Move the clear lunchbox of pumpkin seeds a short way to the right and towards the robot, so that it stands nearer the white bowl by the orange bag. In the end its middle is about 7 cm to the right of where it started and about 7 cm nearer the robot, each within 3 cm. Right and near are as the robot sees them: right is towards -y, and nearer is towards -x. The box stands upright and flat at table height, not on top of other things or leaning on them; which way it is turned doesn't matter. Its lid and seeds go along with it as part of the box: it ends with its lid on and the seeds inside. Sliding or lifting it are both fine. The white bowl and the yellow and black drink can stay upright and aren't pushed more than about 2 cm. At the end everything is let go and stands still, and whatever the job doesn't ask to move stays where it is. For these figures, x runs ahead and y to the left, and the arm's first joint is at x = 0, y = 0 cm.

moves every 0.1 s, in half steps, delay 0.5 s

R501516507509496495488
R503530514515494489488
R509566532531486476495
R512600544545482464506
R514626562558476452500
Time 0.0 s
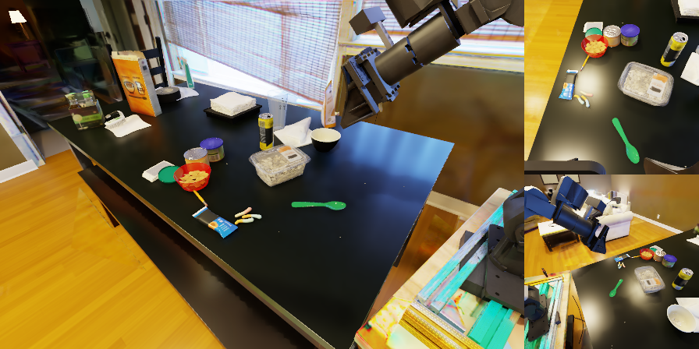C536 R544558371438566542557501582073

R508630577569472446500
R496622594578468446500
R488618603582468447500
R480606613586466449500
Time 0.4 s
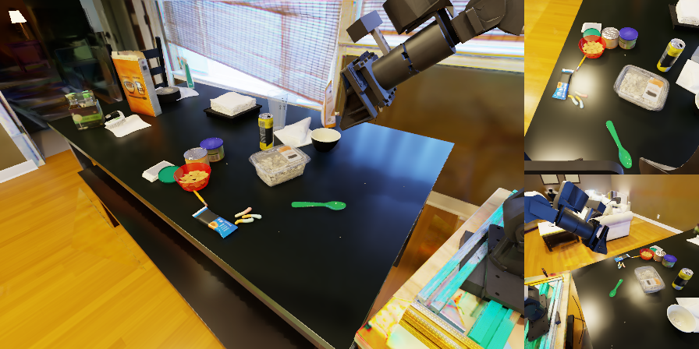C536 R544563373439565546553491584062

R470592617587464451500
R459566617585466457500
R455544616583468460500
R458518604575474470500
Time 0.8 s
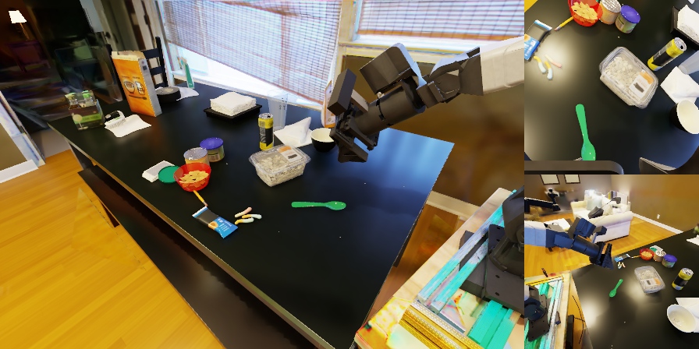C536 R547585382449566556533455583062

R463502591564478474500
R468484569552482484500
R469476554541486489500
R482478534528492494500
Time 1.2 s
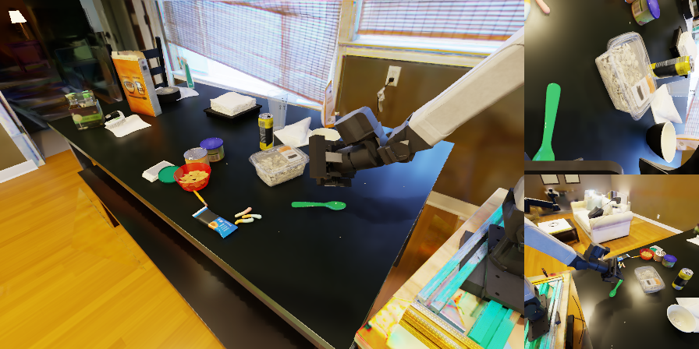C536 R543606396454559567499425566062

R495492517516496493500
R505504509507500494500
R509512506502502494500
R509516504500502494500
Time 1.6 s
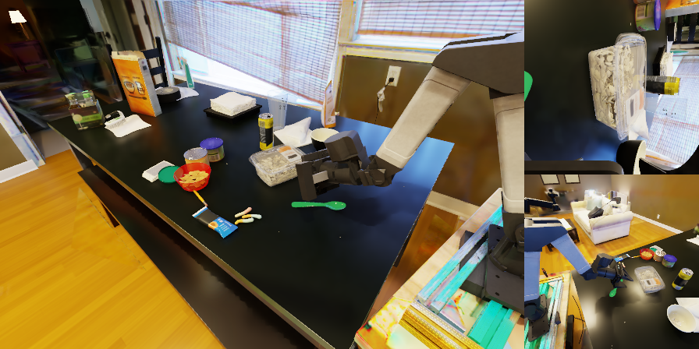C536 R537611408452546575481411542062

R512518503500502494500
R510518502
R508514501
R504508500
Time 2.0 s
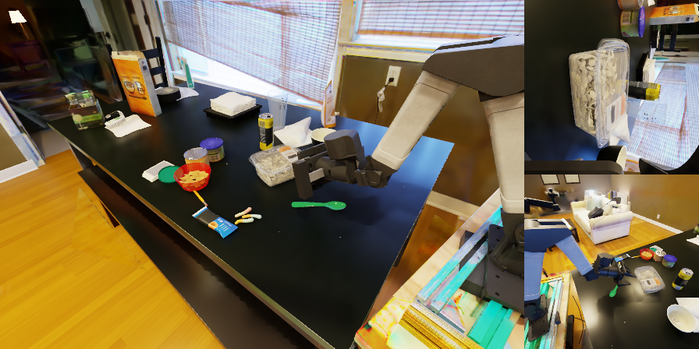C536 R534607411450538577480408533062

R503502499
hold
hold
hold
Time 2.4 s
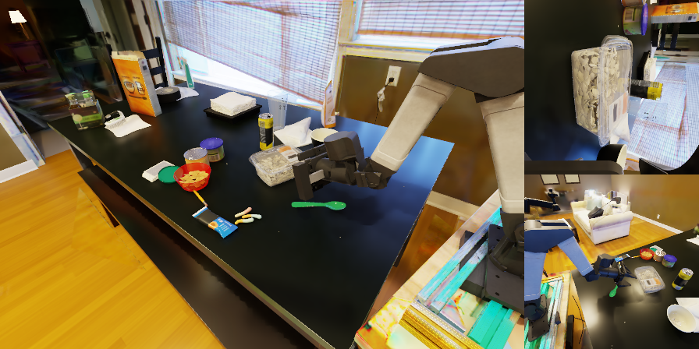C536 R535609412451539578478408532062

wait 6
R488518519
R478530538
R475530540
R469520539
R465508533
R462508534500496504500
R468510530
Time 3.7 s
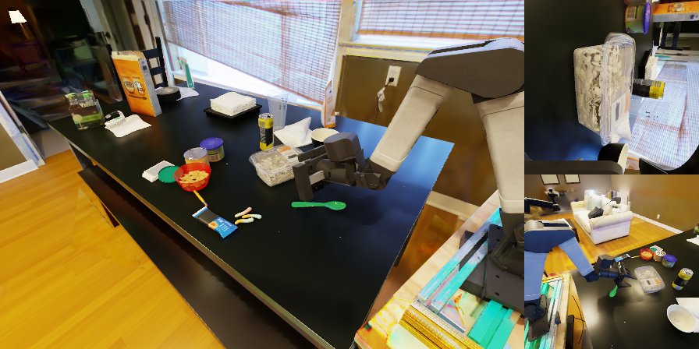C536 R535611413452540578478408533062

R476512522
R481512514
R483514510496496498495
R483516510497496497495
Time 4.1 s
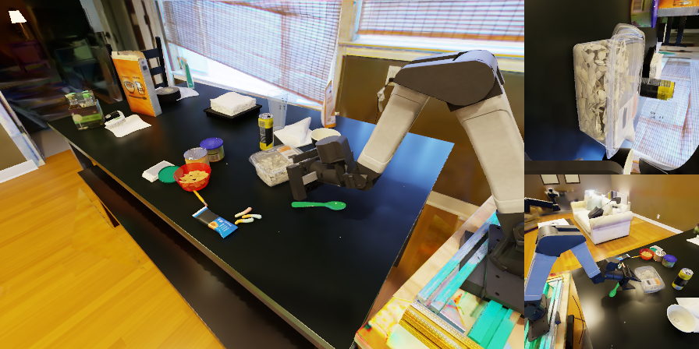C536 R533615419453540579478408533062

R481516514497496497490
R481518514497496497492
R484518513497496497493
R486516507495496496490
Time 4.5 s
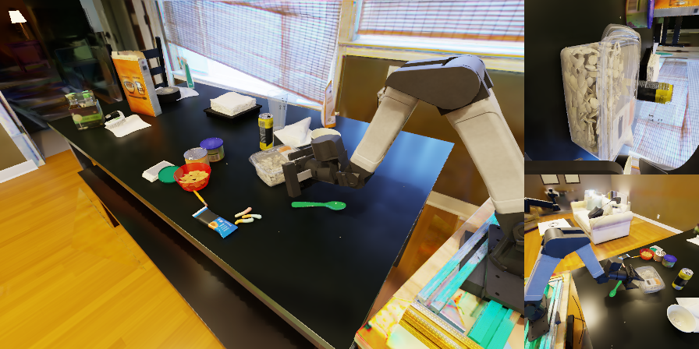C536 R530615423453538579480407532060

R490512504495496496490
R490510503497496497490
R490508503496496498490
R488506502498496499490
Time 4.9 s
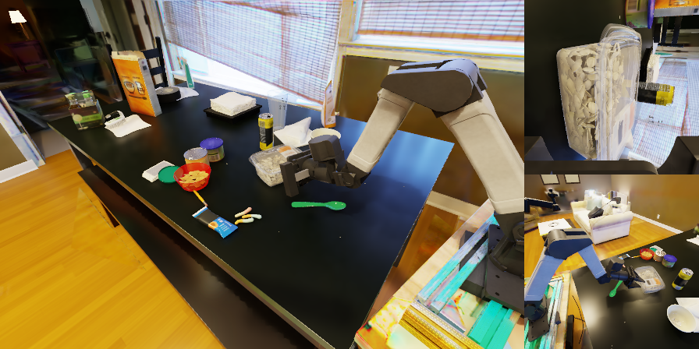C536 R529616425452538580480407532044

R488504502498496499491
R488500502500498500490
R491500501500498500492
R494502500498498499495
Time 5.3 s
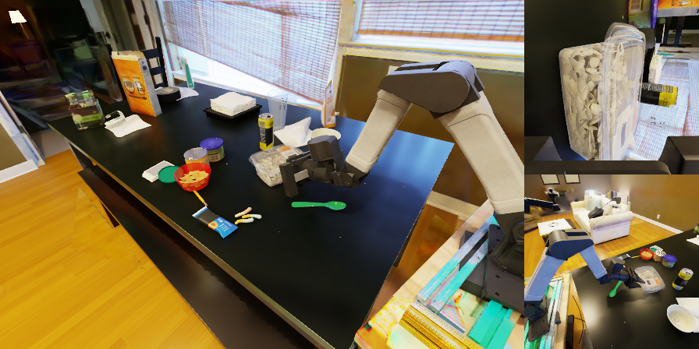C536 R528618425452539579479408533026

R496502498498498499495
R497502497498498499495
R499502497498498499495
R499502497498498499495
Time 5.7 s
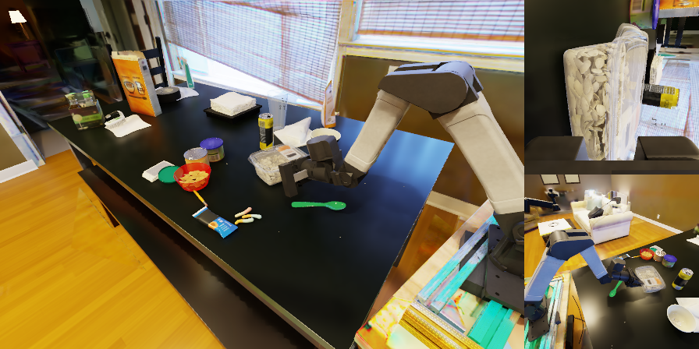C536 R528618426452539579479408533011

R499502497498498499505
R499502497
hold
hold
